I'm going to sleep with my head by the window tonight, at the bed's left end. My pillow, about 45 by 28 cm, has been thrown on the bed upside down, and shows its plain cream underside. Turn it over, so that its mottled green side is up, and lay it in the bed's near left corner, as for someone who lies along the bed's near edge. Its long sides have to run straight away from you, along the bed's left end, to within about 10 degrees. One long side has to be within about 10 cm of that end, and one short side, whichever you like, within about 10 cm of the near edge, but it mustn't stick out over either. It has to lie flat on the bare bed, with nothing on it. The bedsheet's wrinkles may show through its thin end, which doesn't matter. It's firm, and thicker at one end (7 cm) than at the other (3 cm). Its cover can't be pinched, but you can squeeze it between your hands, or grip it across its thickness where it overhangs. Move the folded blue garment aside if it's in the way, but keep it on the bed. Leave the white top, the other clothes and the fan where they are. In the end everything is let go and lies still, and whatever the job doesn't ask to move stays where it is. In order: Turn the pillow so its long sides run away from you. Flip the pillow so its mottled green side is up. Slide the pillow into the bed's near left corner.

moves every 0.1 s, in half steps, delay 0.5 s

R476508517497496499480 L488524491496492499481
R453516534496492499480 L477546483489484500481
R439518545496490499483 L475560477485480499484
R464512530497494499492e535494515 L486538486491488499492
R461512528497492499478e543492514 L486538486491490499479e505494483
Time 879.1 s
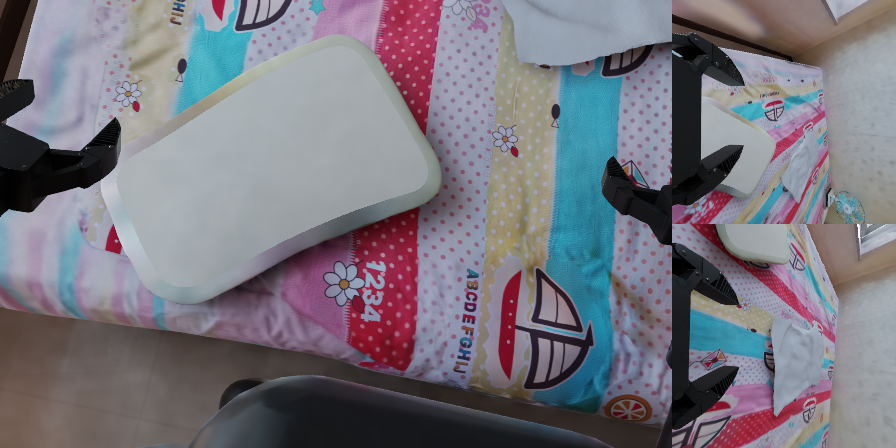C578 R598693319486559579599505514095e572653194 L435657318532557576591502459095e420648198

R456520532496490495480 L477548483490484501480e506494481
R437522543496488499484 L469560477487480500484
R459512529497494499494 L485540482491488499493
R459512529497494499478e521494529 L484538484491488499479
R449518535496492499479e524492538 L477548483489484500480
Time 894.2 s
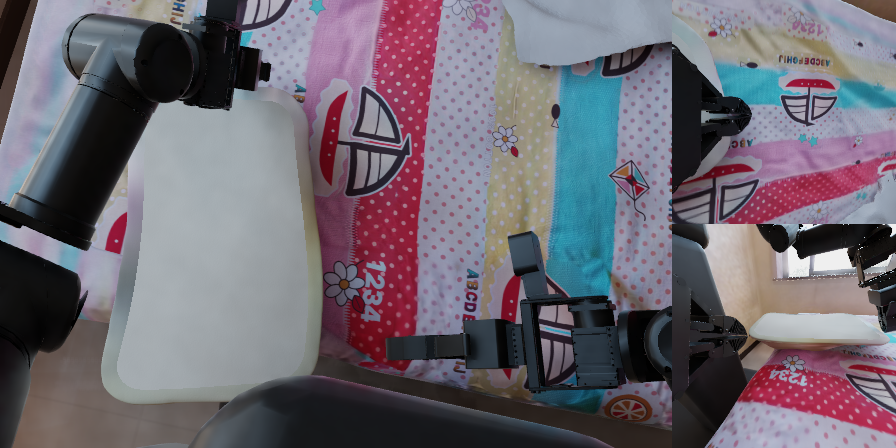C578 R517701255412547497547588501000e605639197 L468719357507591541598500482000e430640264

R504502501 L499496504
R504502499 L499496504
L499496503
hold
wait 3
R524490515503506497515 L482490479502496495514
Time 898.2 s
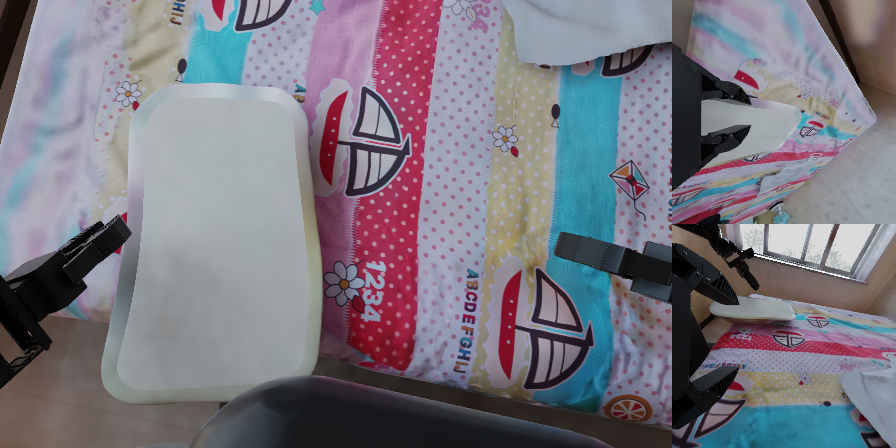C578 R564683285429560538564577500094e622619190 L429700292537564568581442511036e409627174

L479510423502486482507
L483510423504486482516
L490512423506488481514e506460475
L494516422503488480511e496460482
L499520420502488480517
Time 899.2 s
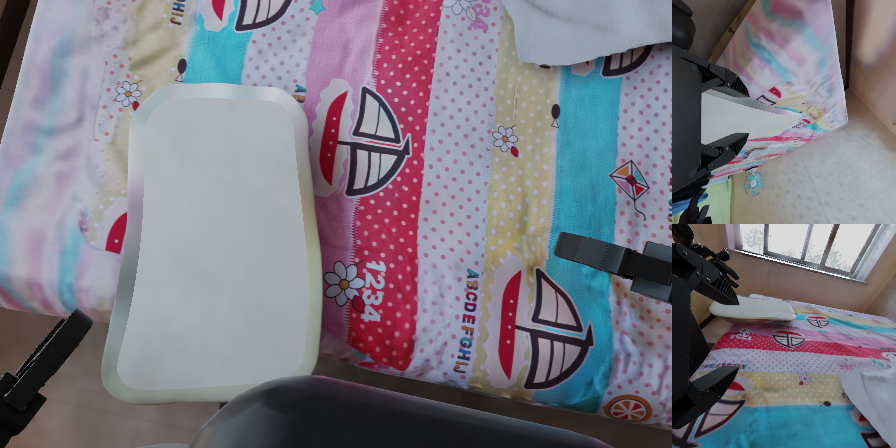C578 R564683285429560538564577500094e622619190 L421700262539543581557419515065e416610158

L511522428503486480511
L522526443505486479511e502514506
L537532449507484476507e500526511
L539530459504490482505
L546532475504490482500
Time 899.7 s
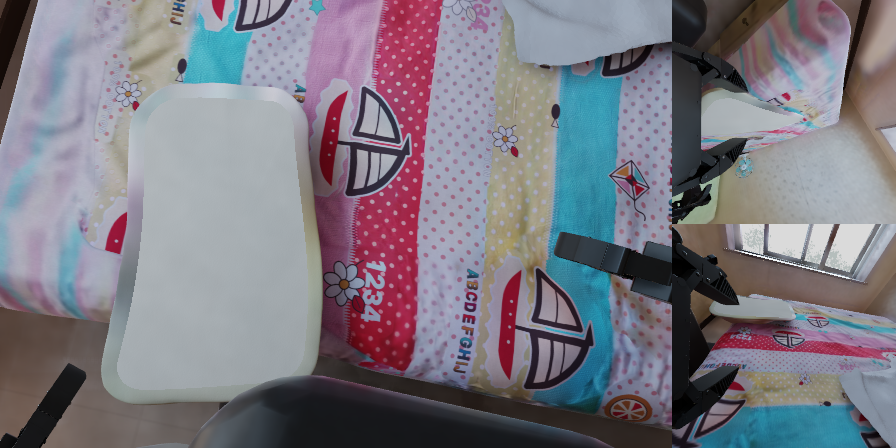C578 R564683285429560538564577500094e622619190 L422702247538533587542411515081e417608156

L553534488506490481500
L560538489506490481500e514548523
L534524494502494489500e492528520
L533520492501496491500
L532518493504494492500
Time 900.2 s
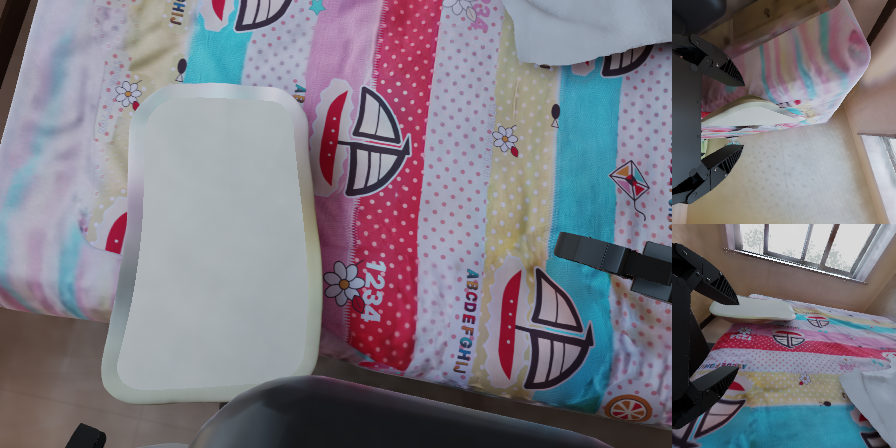C578 R564683285429560538564577500094e622619190 L429708234532522592524404514094e421612157

L535520496503494490500e504528518
L525516500502496493500e490522520
L525512498502500493500
L520510497502498495500
L514510497
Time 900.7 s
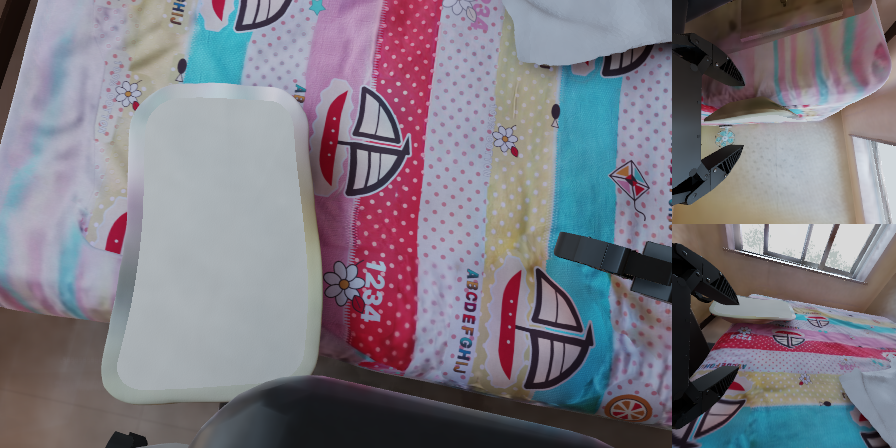C578 R564683285429560538564577500094e622619190 L439715232528514595511401512094e424621160

L514508497501498496500e491512512
L512506498e484512516
L518506498501500496500
L516506497
L508504497
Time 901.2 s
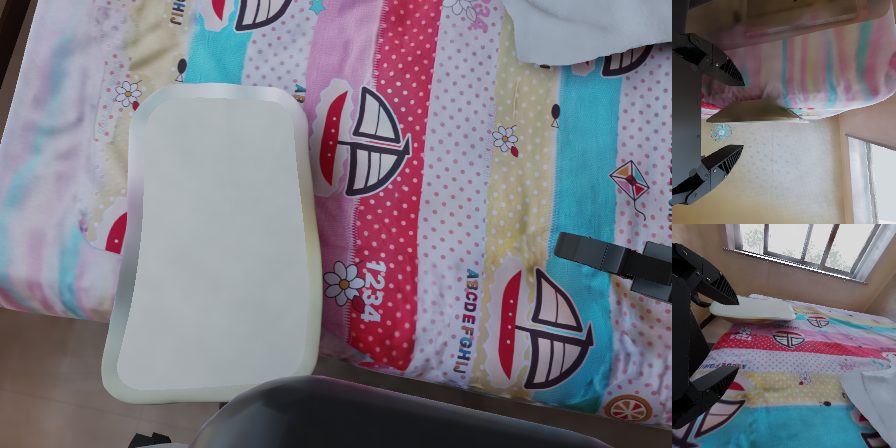C578 R564683285429560538564577500094e622619190 L444718232525511596505401510094e425626163

Le494504506
Le494504506
L504500501
hold
hold
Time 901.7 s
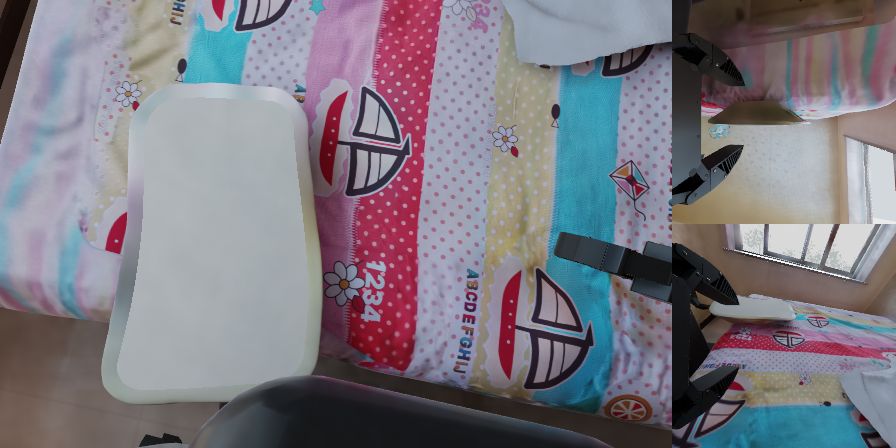C578 R564683285429560538564577500094e622619190 L447719231524510597502400510094e425628165

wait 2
L507506527
L514512557
L514508557
L516504556
L518506562e489518523
L514500552e485516524
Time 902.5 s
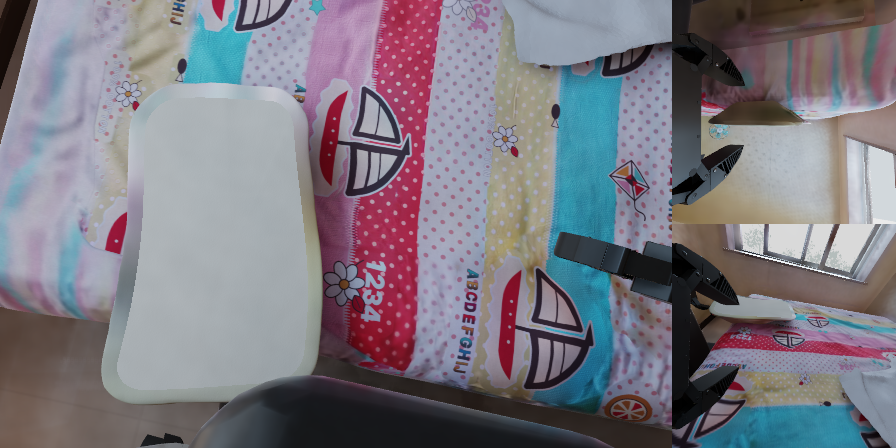C578 R564683285429560538564577500094e622619190 L447720232524510596502401510094e424629166

L513500544
L513504544
L508500533502500499460
L502498512502500499460
L500500500500500500460
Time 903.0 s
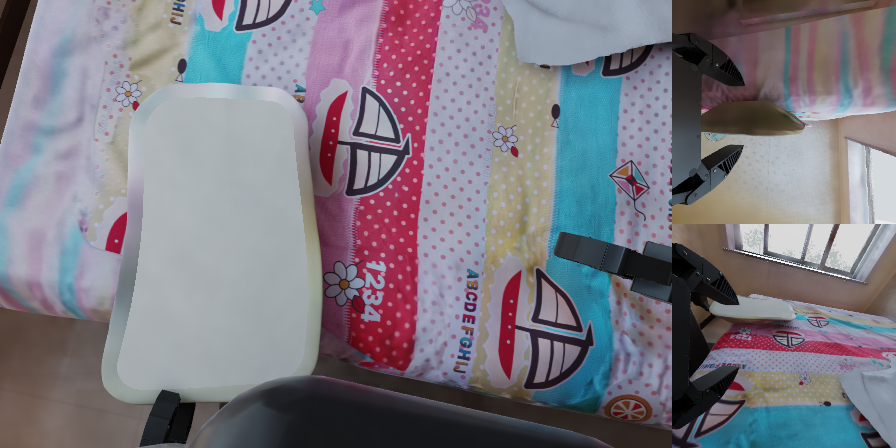C578 R564683285429560538564577500094e622619190 L450722246524510597502401510094e424633170

L501500497500500500460
L502500499500500500460
L500500500500500500460
L500502500500500500460
L500502500500500500460
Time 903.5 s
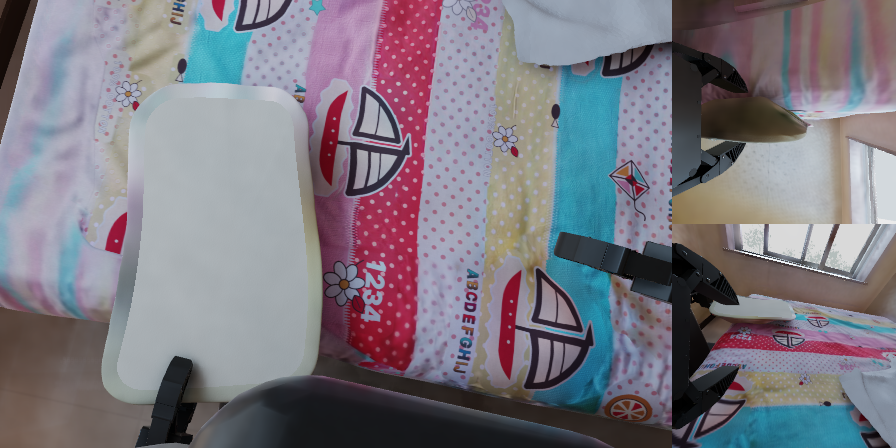C578 R564683285429560538564577500094e622619190 L452722253524509597502400509069e423635173

L494476500
L485450501499500498490
L479434501
L479430505503500497490e455450480
L487454505e469470492
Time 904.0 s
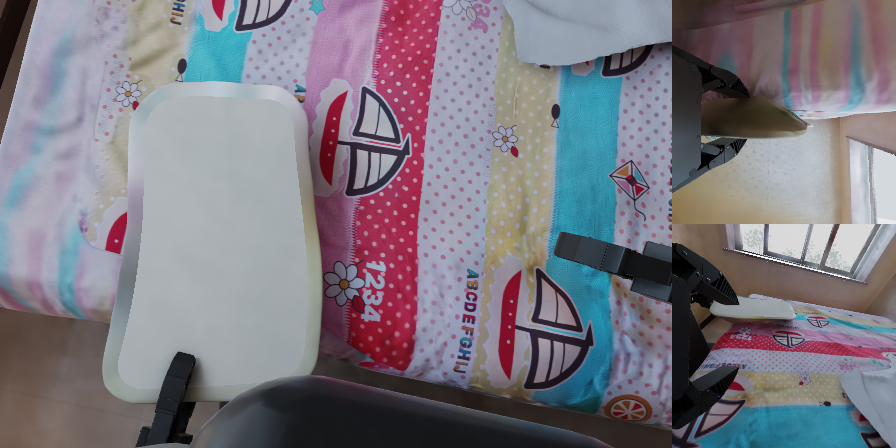C578 R564683285429560538564577500094e622619190 L452722253524509597502400509060e422634173

L497480503
L503494501
L501494504
L501494504
L501494502
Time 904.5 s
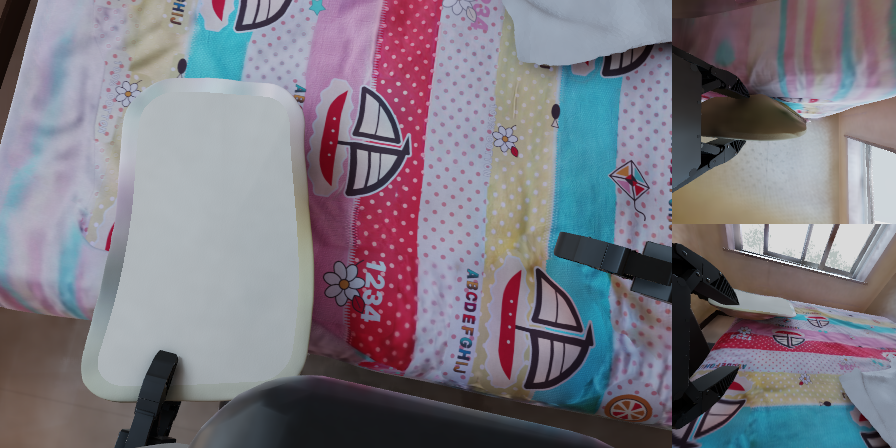C578 R564683285429560538564577500094e622619190 L449712253524510597501401510058e416626168

L501496502
hold
hold
hold
L476464515501504508490
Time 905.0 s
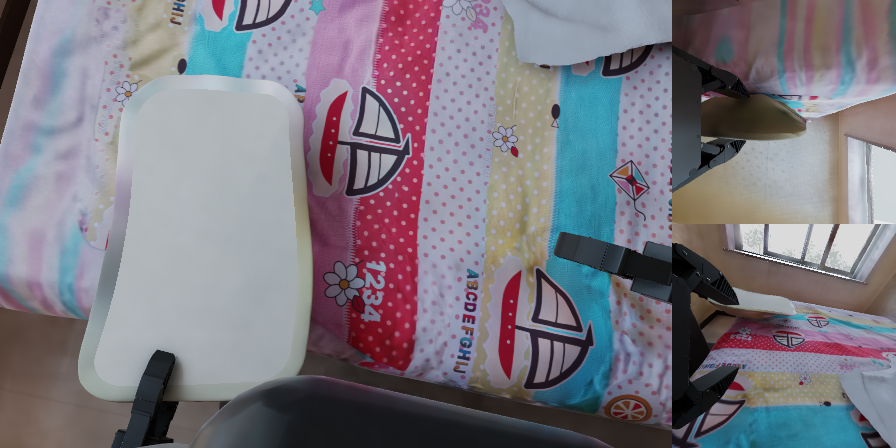C578 R564683285429560538564577500094e622619190 L449710253524509597500400510058e414625168

L451430530503508516490
L435414538505508520490
L439418536505508520490
L436424535504508522490
L432430537505508526490e458434502
L435446533504508528490e469446502
L439458530502506529490
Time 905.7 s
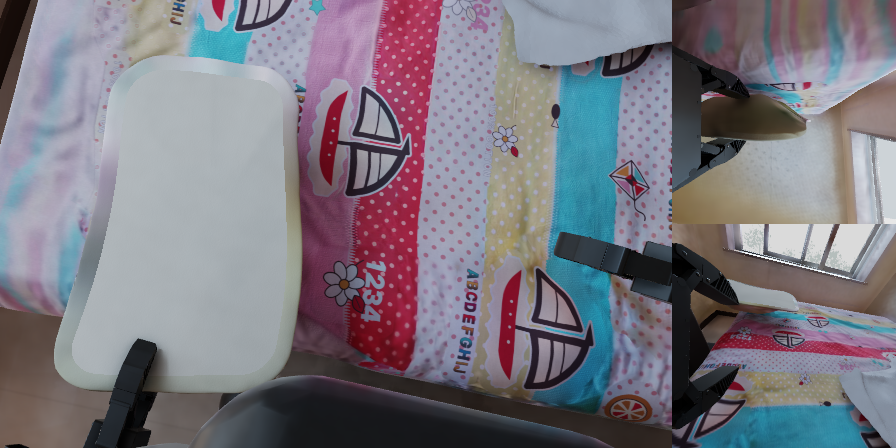C578 R564683285429560538564577500094e622619190 L443701257527510596508401508058e408618168

L449470524502506523490
L449470524502506525490
L442470527502506531490
L453476523502506525490
L462480518503506527490
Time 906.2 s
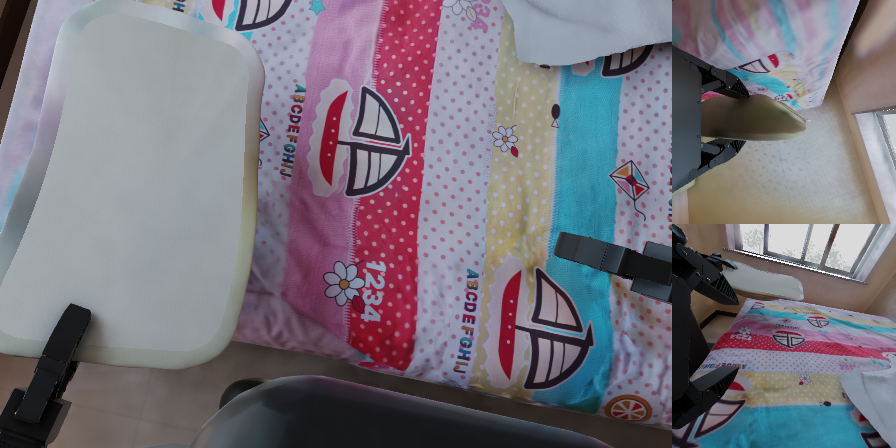C578 R564683285429560538564577500094e622619190 L427685266532513594529404503058e396603169

L460480518504504535490e499480496
L467484516505502538490e507488489
L478490510505502538490
L489496504504502537490
L490498501507502538490
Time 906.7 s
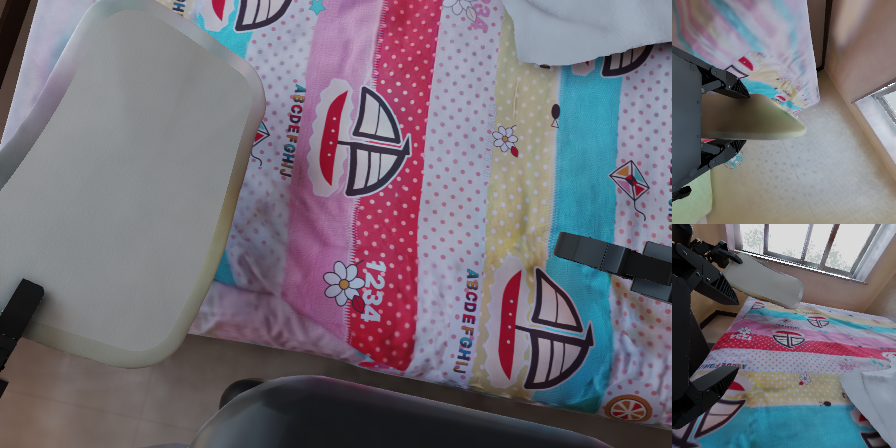C578 R564683285429560538564577500094e622619190 L416678272534518592550413499058e390595172

L494500500507500538490
L492502501506500536490
L489506498504498537490
L485510495503498539490e526512476
L487514492503498539490e531516474
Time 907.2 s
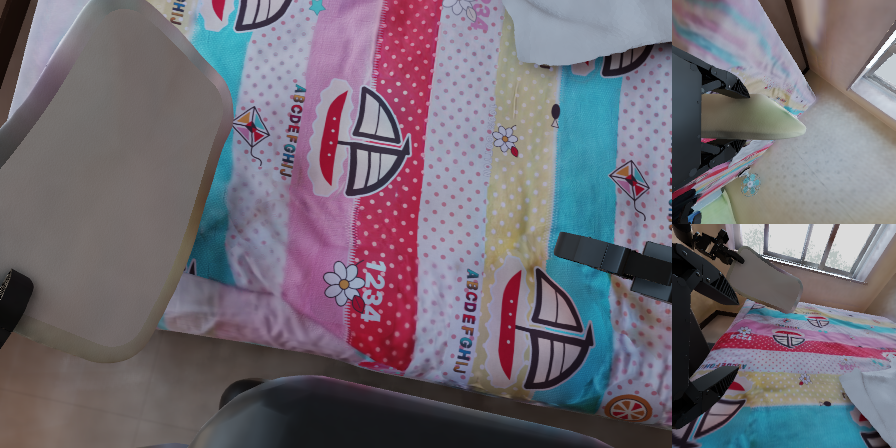C578 R564683285429560538564577500094e622619190 L411676274531526592576435493058e390592171

L483516495505496538490
L485516493505496538490
L488518491505496538490
L488518489505496538490
L488518489505496538490
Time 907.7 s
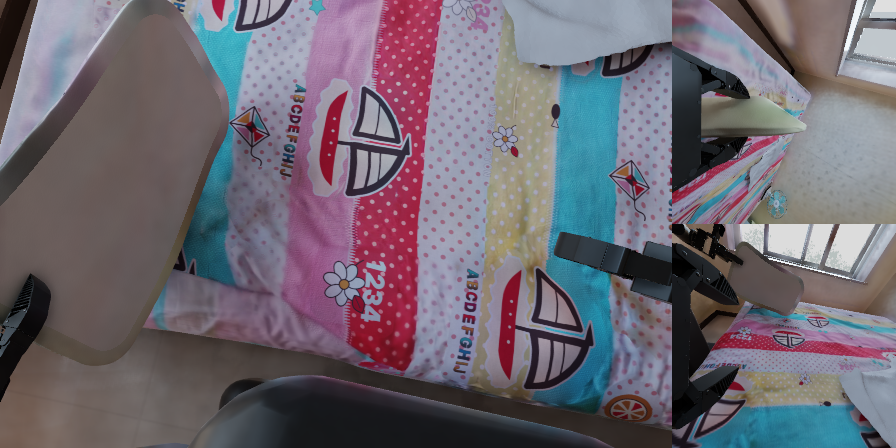C578 R564683285429560538564577500094e622619190 L414676274527529592592464485058e395594167

L488520491504496537490
L488520491504498537490
L488522491505498538490
L483528489503496539490e531520487
L479530488503496539490
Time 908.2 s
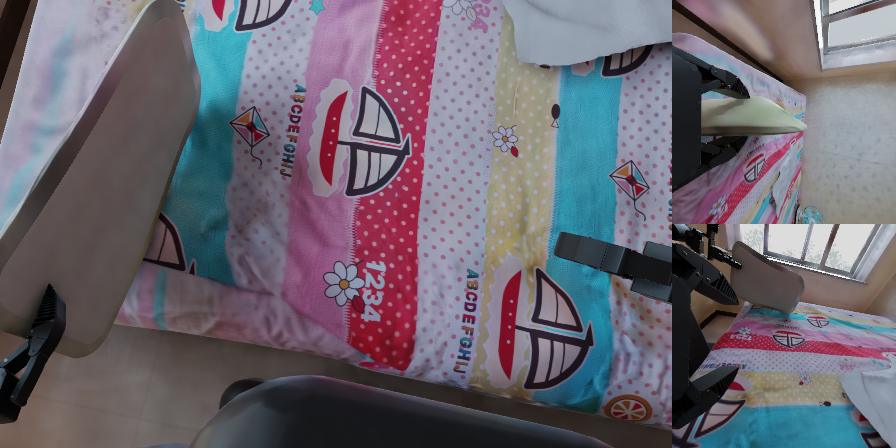C578 R564683285429560538564577500094e622619190 L415678272518530594598499481059e401598162

L479530488504496541490
L481530490506496540490
L483528489507498538490e501514504
L483530489507498538490e493512509
L492532488504502537490
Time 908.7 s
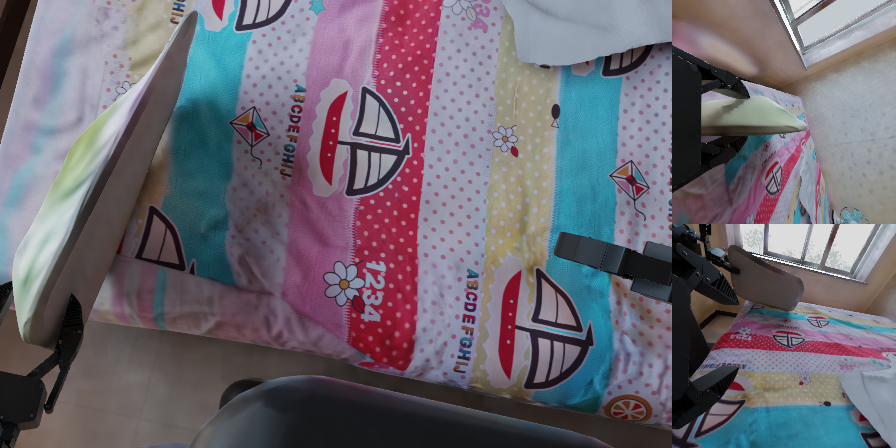C578 R564683285429560538564577500094e622619190 L418681271512528595592532478059e408603159

L492536488506500536490
L485538486509500537490
L487538488509500537490e495524515
L488538489509500537490e489522517
L496538489508504535490
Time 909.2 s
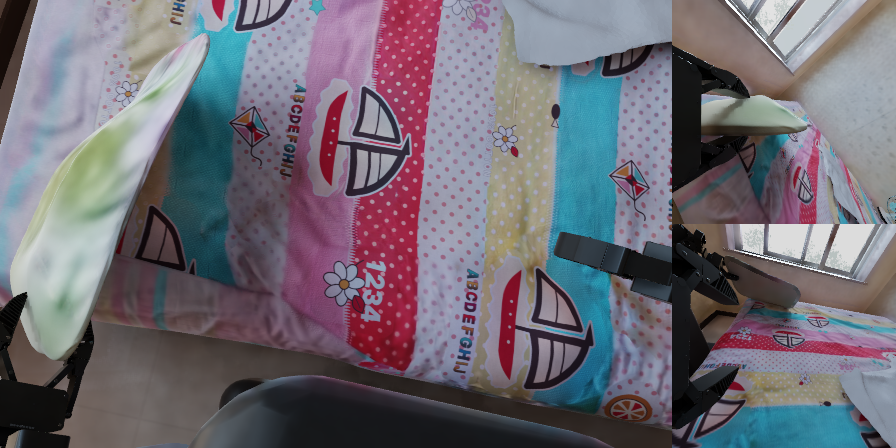C578 R564683285429560538564577500094e622619190 L418687268505525597574564480059e411607159

L499538490510504535490
L495540491513502536490
L495542493513502536490
L498542494512502534490e499540528
L498542494512502534490e497540533
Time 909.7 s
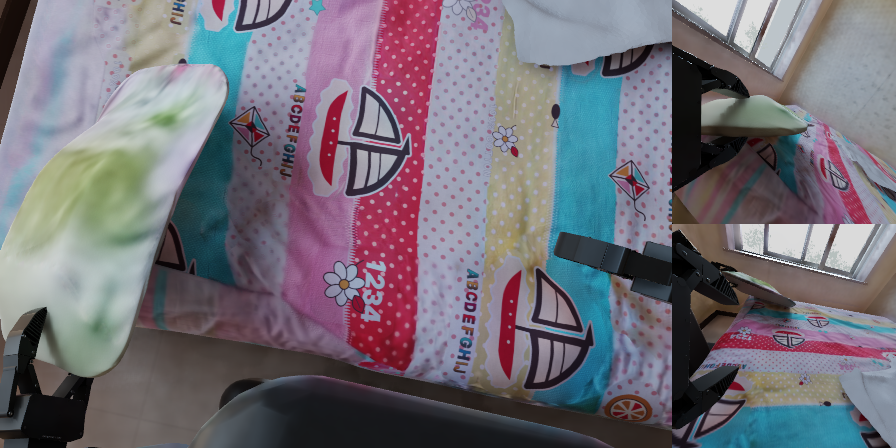C578 R564683285429560538564577500094e622619190 L417696265502518598548586483059e412613161

L502540493510504528490
L502536495509502520490
L499530496507500514490
L497526497503500508490
L497520497501500504490e491516522
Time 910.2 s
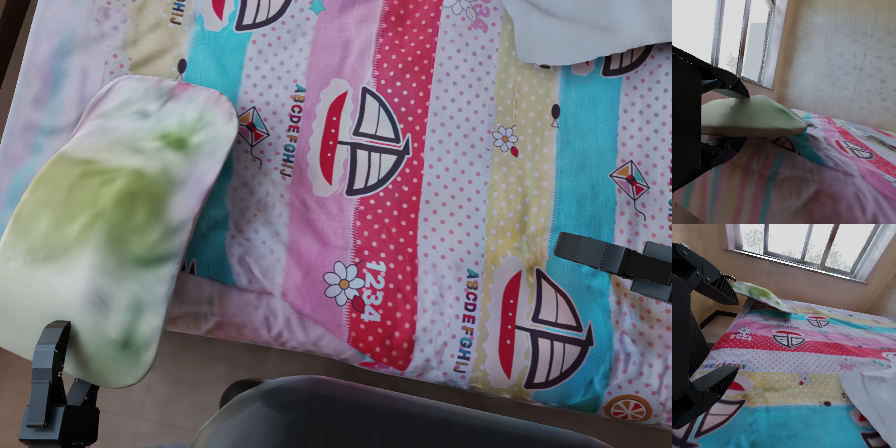C578 R564683285429560538564577500094e622619190 L417707263501510600516598490059e415623166

L497516497e490514520
L499514498503500503490
L499514498
L499512496
L499512496
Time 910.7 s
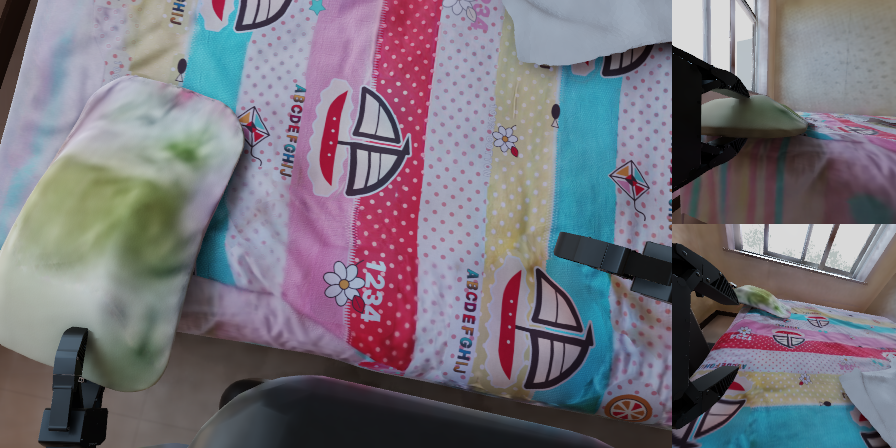C578 R564683285429560538564577500094e622619190 L418714262502505600502600495059e417630172

L499512496501500502490
L499508498e493504511
Le492500507
hold
hold
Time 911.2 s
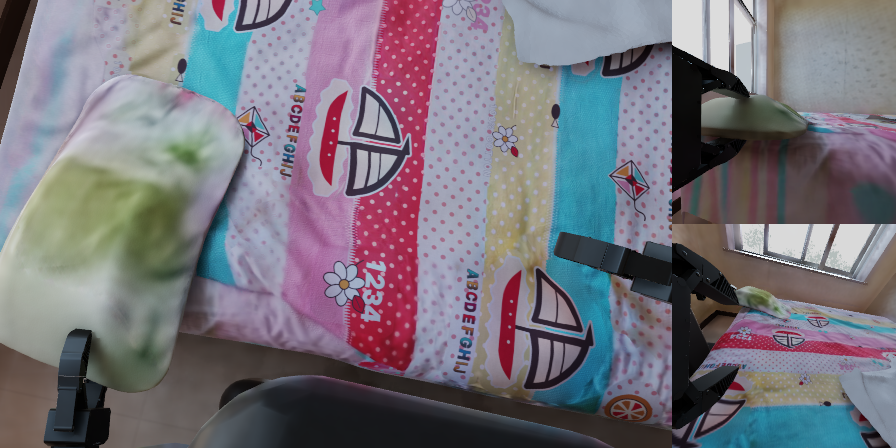C578 R564683285429560538564577500094e622619190 L417718261502503600500600497058e416633175

hold
L497492499500490500490
L496484499500482500490
L495490498502484499490
L493498498503490501490
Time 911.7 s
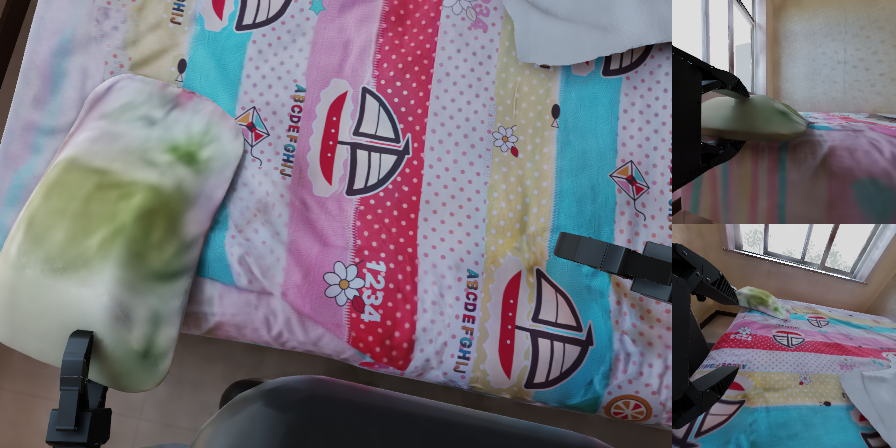C578 R564683285429560538564577500094e622619190 L417719261503503600499600497058e416634176

L494504502503494501490e497508510
L494508502503494501490e494508513
L496510501501494502490
L498506501
hold
hold
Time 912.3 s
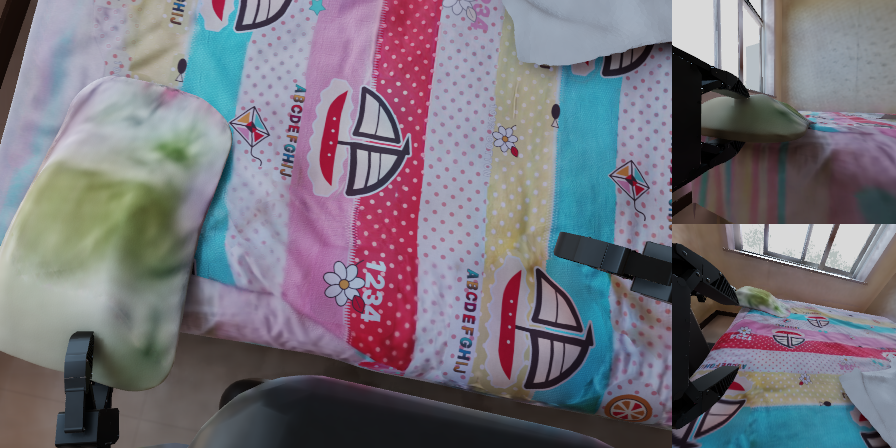C578 R564683285429560538564577500094e622619190 L417718261493504600500600496058e420634174

hold
L497502499500500500530
L500502500500500500530
L500500500500500500526
L502498499500500500512
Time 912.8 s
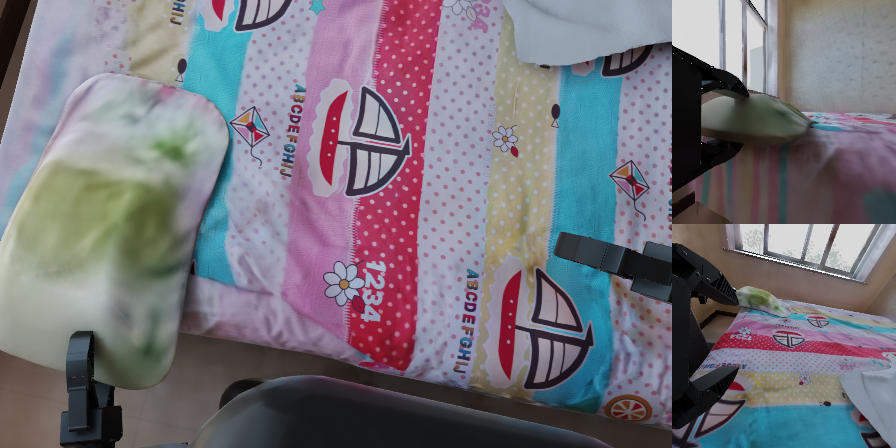C578 R564683285429560538564577500094e622619190 L417719261490503599499600497057e420635176

hold
hold
hold
hold
L502498470
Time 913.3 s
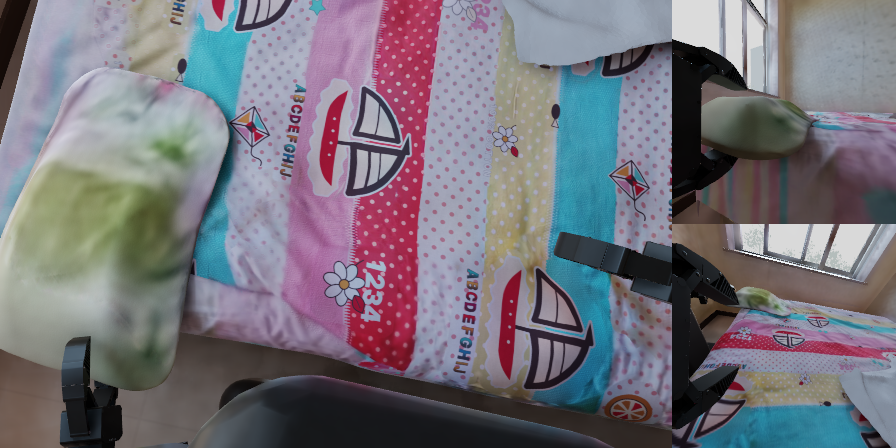C578 R564683285429560538564577500094e622619190 L417720261489503599499600497085e420635176

L507498440
L509502423497502499491
L507502423497502499491
L505502430498500501493
L495504444494508500477
L481502454489518500479e454474501
L465500466487524500460e433468509
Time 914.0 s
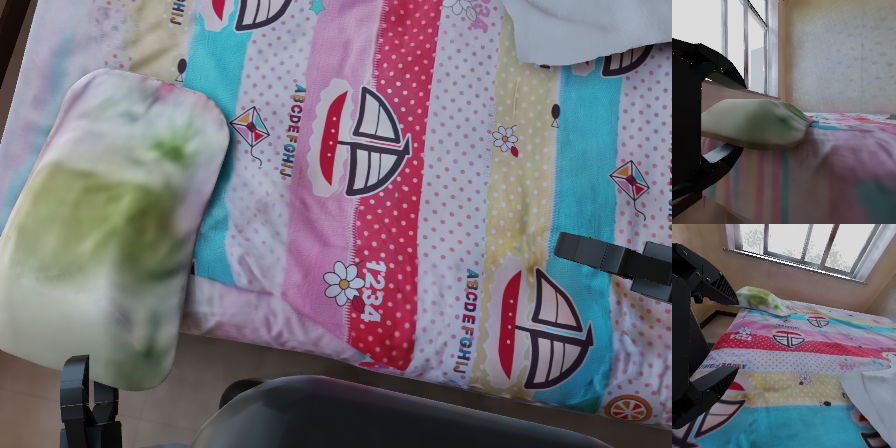C578 R564683285429560538564577500094e622619190 L417719254489502599499600498086e420634174

L464502477485528499469
L466502489485526499460
L468500494485524501471
L485500518492514501468
L498500543498504501480
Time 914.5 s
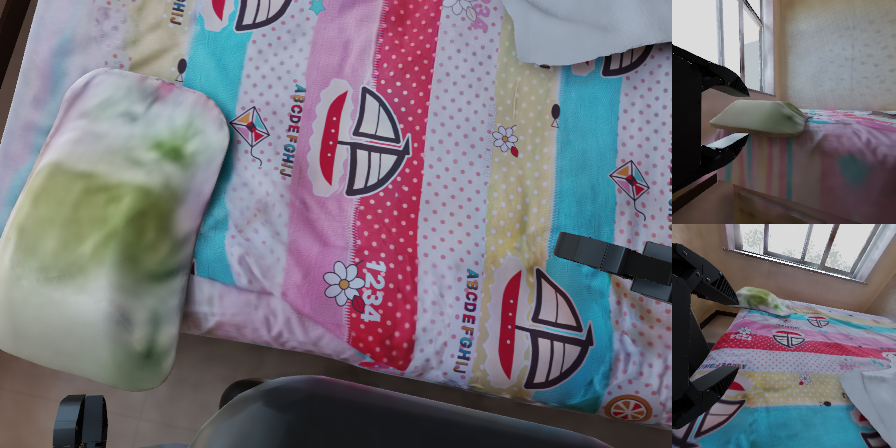C578 R564683285429560538564577500094e622619190 L416719240498507600499600493060e416629171

L507496563502500499490
L507492574
L506492578
L509492580
L507490587
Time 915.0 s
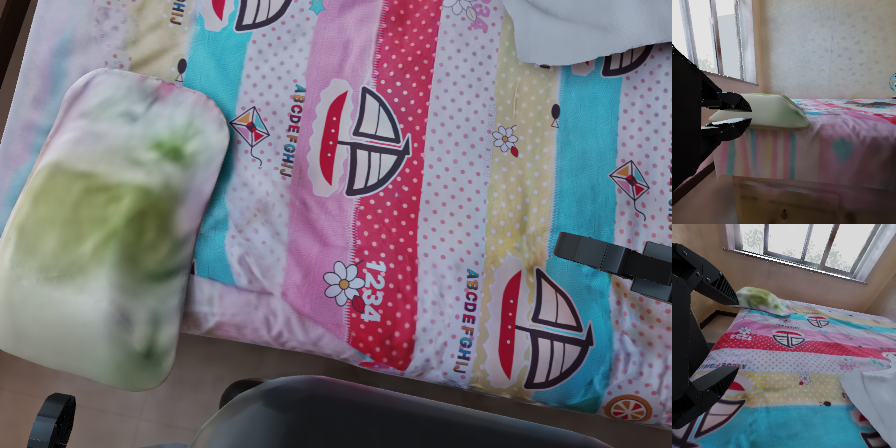C578 R564683285429560538564577500094e622619190 L410719240516518597497598483005e403623175

L507490587
L503492556
L502492548
L503496550
L503492556
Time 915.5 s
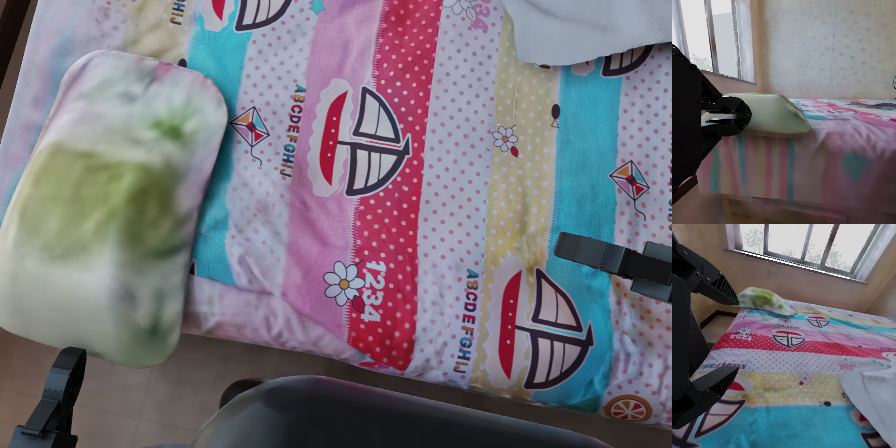C578 R564683285429560538564577500094e622619190 L412719256516518597497598482000e401624178

L501494538
L500496530
L500498530
L501496532
L499496528
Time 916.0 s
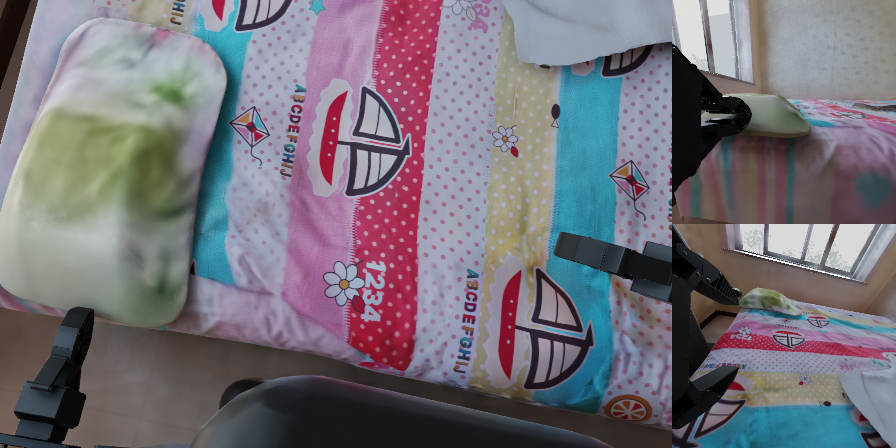C578 R564683285429560538564577500094e622619190 L414718269516518597497598483000e400626181

L498496524
L499496522
L499498522
L499498522
L497498520
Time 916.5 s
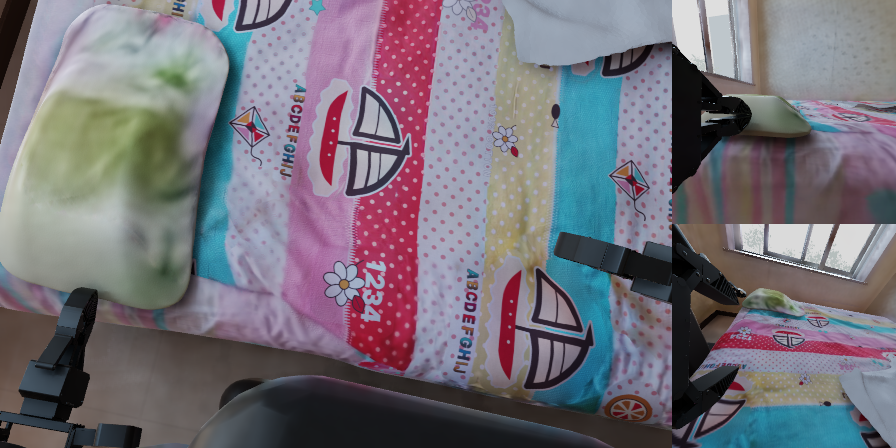C578 R564683285429560538564577500094e622619190 L415717274516517597497599483000e400627183

L497500516
L495500510
L496502508
L496502506
L496502506
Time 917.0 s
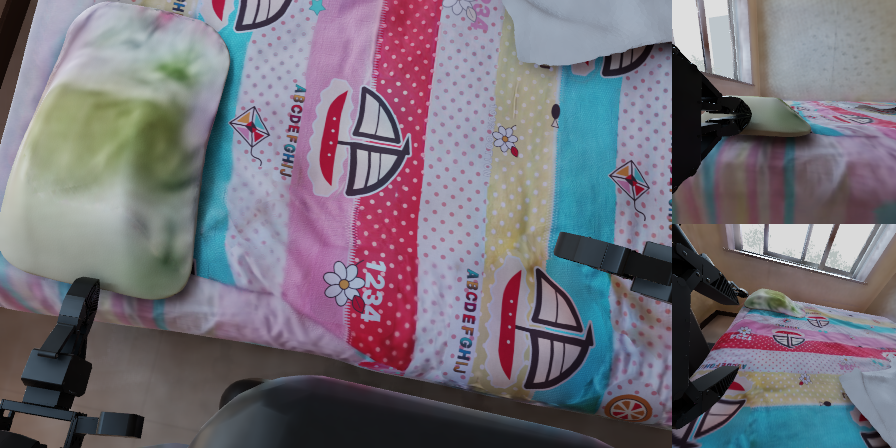C578 R564683285429560538564577500094e622619190 L416717278516517597498599484000e400628184

L496502506
L496502506
L496502506
L496502506
L496502506
L496502506
L496502506
L496502506
L494486483498500501514
L490472459498500501509
L493454450498500501526
L495440457500500500520
L501424466500500500536
L502418470500500500527
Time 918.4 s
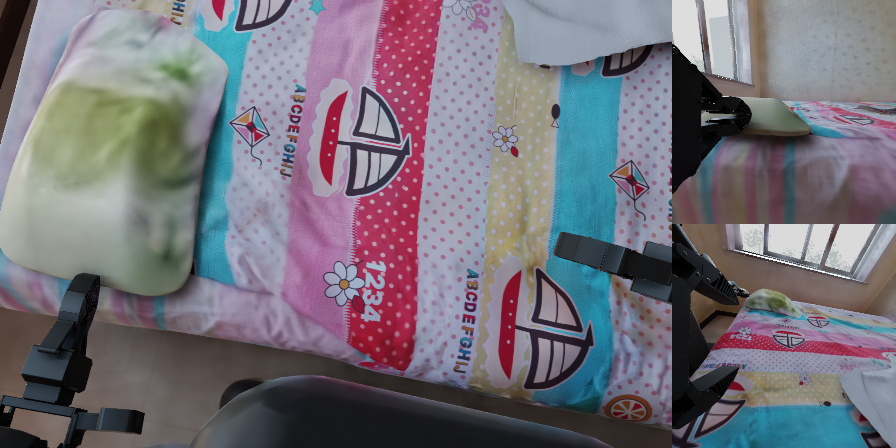C578 R564683285429560538564577500094e622619190 L415716278516516597498599484001e399627183

L503416471500500500540
L503416471500500500529
L500450483498500501519
L498484494498500501507
hold
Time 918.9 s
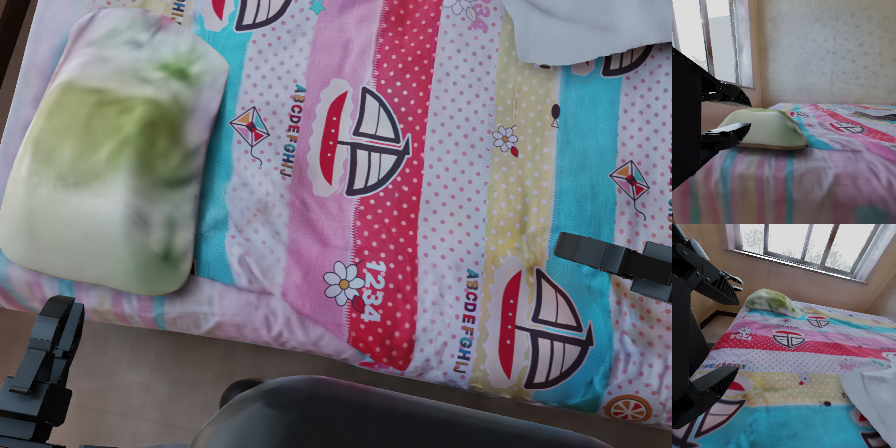C578 R564683285429560538564577500094e622619190 L415702269516517597497599483036e395614175

hold
hold
hold
hold
hold
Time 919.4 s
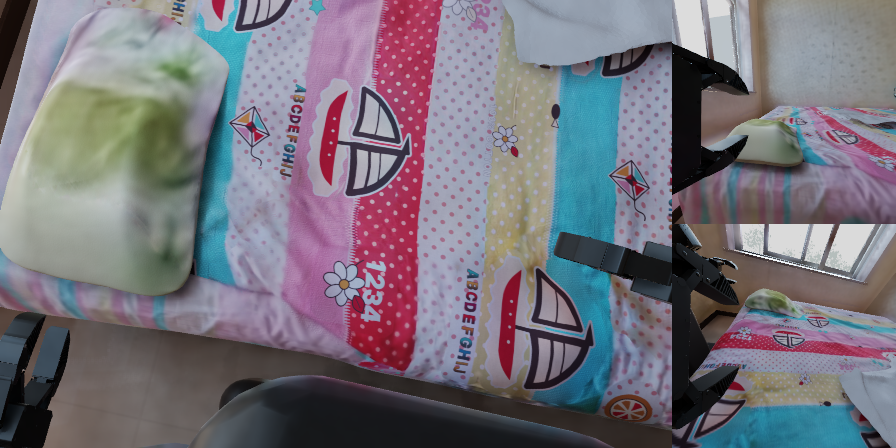C578 R564683285429560538564577500094e622619190 L415689264516517597497599483070e393601171

hold
hold
hold
hold
hold
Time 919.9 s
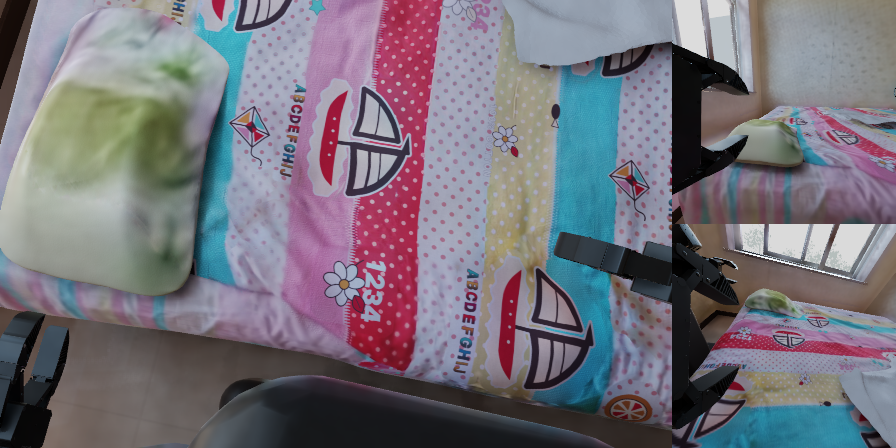C578 R564683285429560538564577500094e622619190 L415689264516517597497599483070e393601171

hold
hold
hold
hold
hold
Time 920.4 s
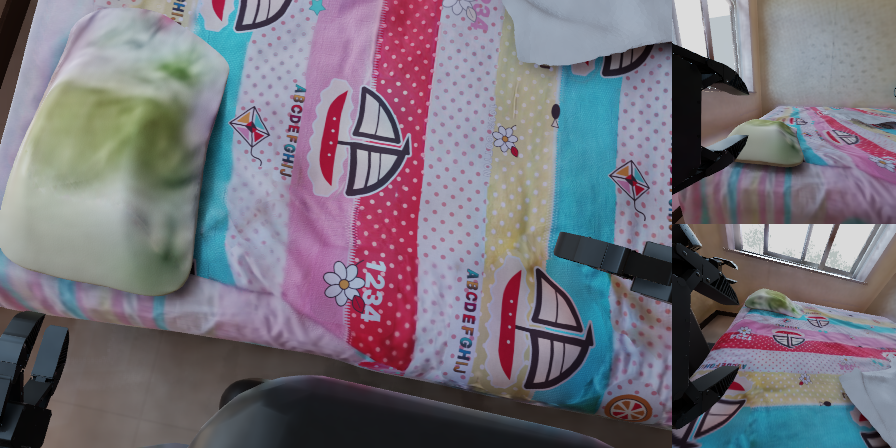C578 R564683285429560538564577500094e622619190 L415689264516517597497599483070e393601171

done
